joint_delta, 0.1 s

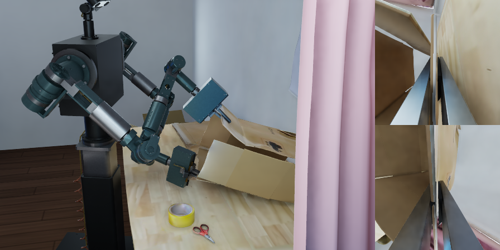R joints -44 89 49 -110 2 106 -52, 541 -102 344, 73 5 -68, 67 7 74, 2. L joints 37 100 36 -69 26 75 -39, 463 -93 95, 91 -35 -21, -23 -2 -97, 2. Camera 534 -1433 807, -10 93 -34, 99 11 0

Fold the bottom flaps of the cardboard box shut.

R540557459550479525546498 L505490499483514502504498
